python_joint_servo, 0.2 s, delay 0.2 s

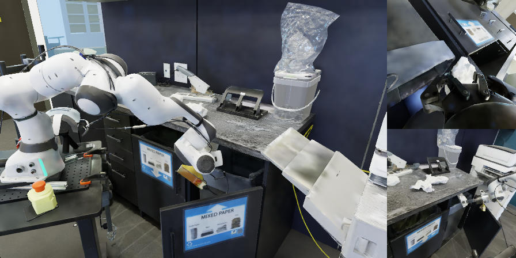R joints -42 69 33 -88 43 128 -100, 658 32 -134, 20 88 -43, -71 43 55, 57. Camera 315 -1036 493, 26 88 -39, 96 -28 0
arm.servo_j([-0.735, 1.213, 0.569, -1.535, 0.748, 2.233, -1.737])
arm.gripper.move(0.057)

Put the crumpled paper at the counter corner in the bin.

arm.servo_j([-0.661, 1.382, 0.635, -1.330, 0.839, 2.278, -1.682])
arm.gripper.move(0.017)
